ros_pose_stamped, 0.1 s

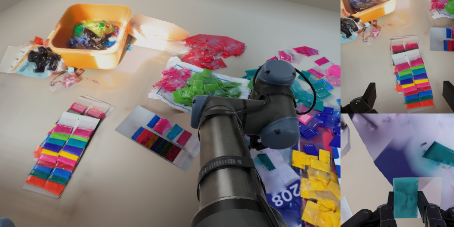R 668 -219 84, 0 0 -100, -34 -94 0, 33. L 373 373 437, 50 3 -87, 0 -100 -4, 88. Camera 196 -186 770, 55 27 -79, 44 -90 0
right_pose: {position: {x: 0.6684, y: -0.2185, z: 0.0842}, orientation: {x: -0.985, y: 0.170, z: -0.001, w: 0.000}}
right_gripper: {position: 0.0331}
left_pose: {position: {x: 0.3732, y: 0.3728, z: 0.4373}, orientation: {x: -0.966, y: 0.006, z: -0.258, w: 0.019}}
left_gripper: {position: 0.0876}

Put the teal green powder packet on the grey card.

right_pose: {position: {x: 0.6748, y: -0.1209, z: 0.0764}, orientation: {x: -0.990, y: 0.142, z: -0.001, w: 0.001}}
right_gripper: {position: 0.0000}
